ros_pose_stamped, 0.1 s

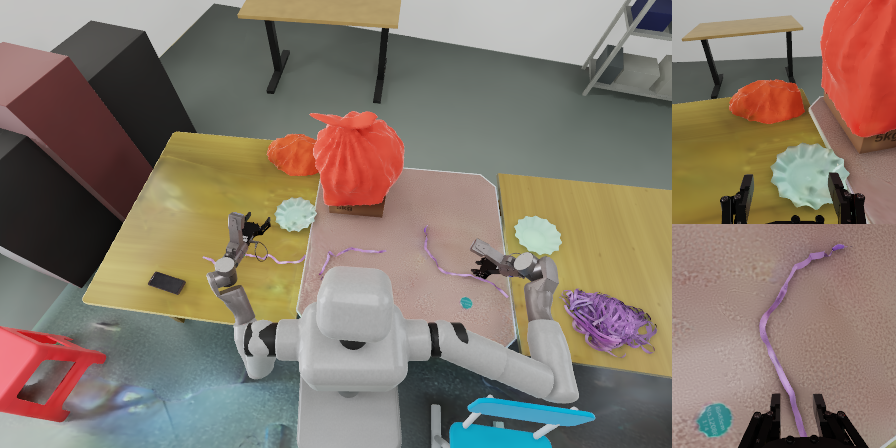R 328 -480 123, 39 29 -88, 81 -57 17, 30. L 471 338 255, 93 -26 -25, -28 -96 -4, 70. Camera -189 19 1307, 51 3 -86, 1 -100 -2
right_pose: {position: {x: 0.3277, y: -0.4797, z: 0.1234}, orientation: {x: -0.850, y: -0.465, z: -0.246, w: 0.035}}
right_gripper: {position: 0.0298}
left_pose: {position: {x: 0.4710, y: 0.3384, z: 0.2546}, orientation: {x: 0.781, y: -0.122, z: 0.608, w: 0.071}}
left_gripper: {position: 0.0702}

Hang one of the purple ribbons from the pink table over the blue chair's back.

right_pose: {position: {x: 0.3395, y: -0.4841, z: 0.1039}, orientation: {x: -0.806, y: -0.573, z: -0.145, w: 0.023}}
right_gripper: {position: 0.0290}
